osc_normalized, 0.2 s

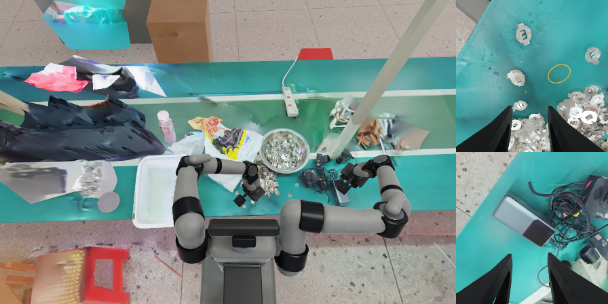R 304 -491 202, 0 0 -100, 72 70 -1, 33. L 299 -69 64, 3 0 -100, 75 66 3, 33. Camera -159 29 1352, 48 2 -88, 0 -100 -2

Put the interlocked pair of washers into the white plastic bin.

[0.000, 0.000, 0.000, 0.000, 0.000, 0.000, 0.25, 0.009, 0.000, -0.097, 0.010, 0.005, -0.057, 0.24]
